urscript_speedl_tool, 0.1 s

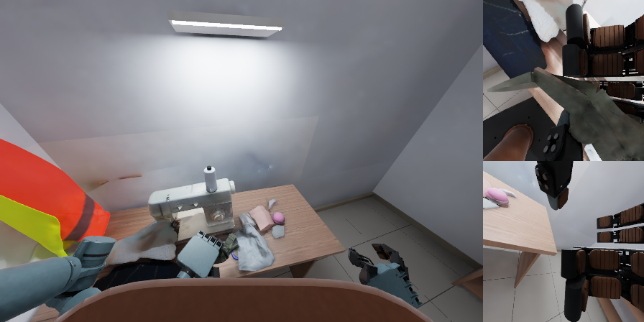R 423 532 217, 0 60 80, -100 -3 2, 71, tips -75 -65 114, -91 -147 119, -68 -160 116, -14 -82 62, 5 -92 53. L -121 608 227, -21 98 -1, 3 2 100, 21, tips -71 82 100, -71 113 107, -48 121 105, -12 81 58, 8 92 54. Base. Camera 711, 0 55 84, 100 1 0

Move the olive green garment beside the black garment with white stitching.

speedl(in_tool([0.000, 0.000, 0.000, 0.00, 0.00, 0.00]), a=5) # right
rq_move(127) # right
set_thumb([0.000, 0.000, 0.000]) # right
set_index([0.000, 0.000, 0.000]) # right
set_middle([0.000, 0.000, 0.000]) # right
set_ring([0.000, 0.000, 0.000]) # right
set_little([0.000, 0.000, 0.000]) # right
speedl(in_tool([0.057, 0.001, -0.001, -0.01, 0.00, 0.13]), a=5) # left
rq_move(219) # left
set_thumb([0.000, 0.000, 0.000]) # left
set_index([0.000, 0.000, 0.000]) # left
set_middle([0.000, 0.000, 0.000]) # left
set_ring([0.000, 0.000, 0.000]) # left
set_little([0.000, 0.000, 0.000]) # left
set_base([0.000, 0.000, 0.00])
